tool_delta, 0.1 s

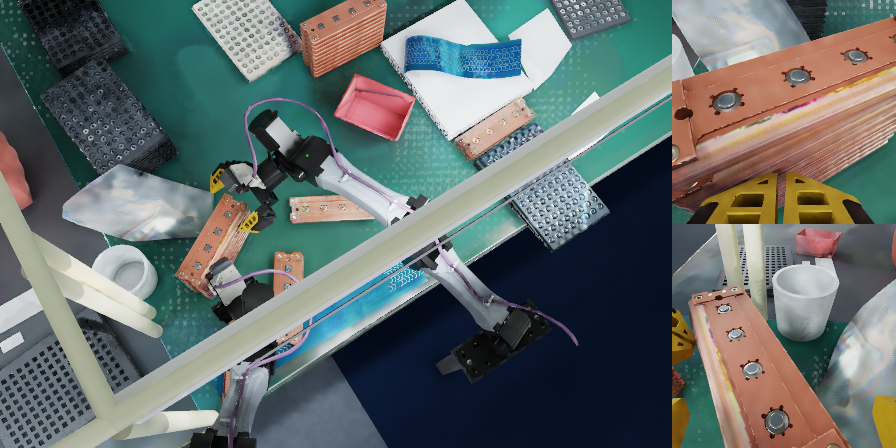R -214 1189 398, -77 32 -55, -58 -3 81, 92. L -230 1234 269, -54 43 72, 80 1 60, 0. Camera 1349, 0 96 29, 100 0 0

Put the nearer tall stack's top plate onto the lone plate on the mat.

R501500500500500500501 L500500500500500500500
